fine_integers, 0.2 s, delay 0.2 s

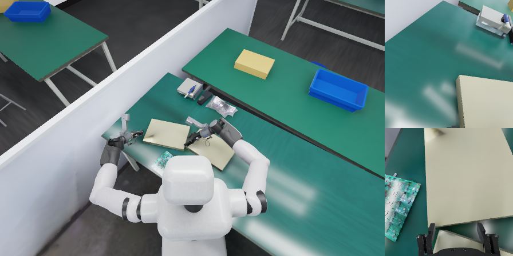R 494 9 48, 6 67 -74, 88 -38 -28, 70. L 592 325 35, 66 -38 -65, -27 -92 28, 0. Camera -154 14 1256, 53 -3 -85, -5 -100 0
49388,880,4798,-21410,-12482,-5594,6997,59230,32451,3523,25556,-2000,10634,0

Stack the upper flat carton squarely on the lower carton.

49750,1292,3565,-21401,-12520,-5611,7040,59188,32135,2206,25512,-1834,10637,0
